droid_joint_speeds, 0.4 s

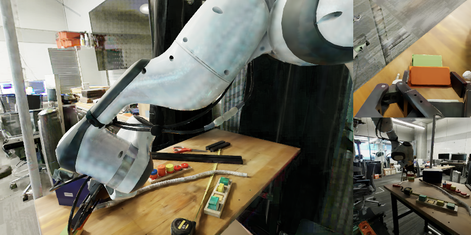R joints 42 28 -8 -113 75 171 100, 615 370 82, 43 45 -78, 71 -70 -1, 63. Camera 93 461 471, 71 -65 -25, -68 -73 -5

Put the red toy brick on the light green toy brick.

[-0.02, 0.05, 0.03, 0.04, 0.08, 0.04, -0.04, 0.71]
